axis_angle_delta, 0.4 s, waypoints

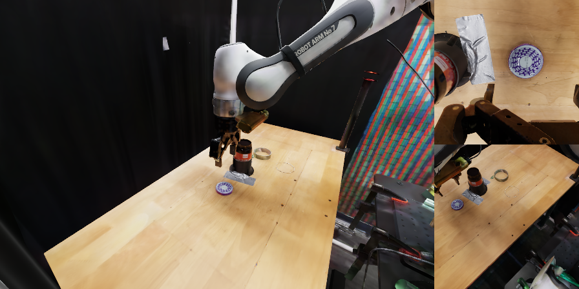R 654 249 125, 1 0 -100, -9 100 0, 88. Camera 363 662 460, 55 -69 -48, -78 -63 1

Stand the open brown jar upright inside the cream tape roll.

position: 0.3 -5.9 4.6; rotation: 0.02 0.08 -1.00 5.7
